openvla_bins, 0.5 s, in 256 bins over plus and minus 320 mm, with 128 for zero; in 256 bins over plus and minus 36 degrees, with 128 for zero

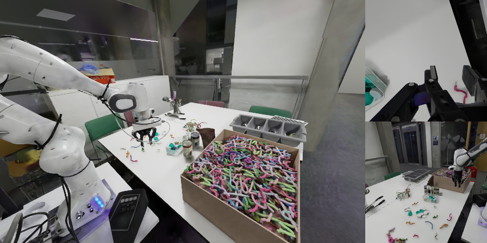R -210 130 745, 3 91 41, -89 21 -40, 38. Camera 641, -7 -91 -41

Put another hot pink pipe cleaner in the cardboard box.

86 139 165 128 122 125 109
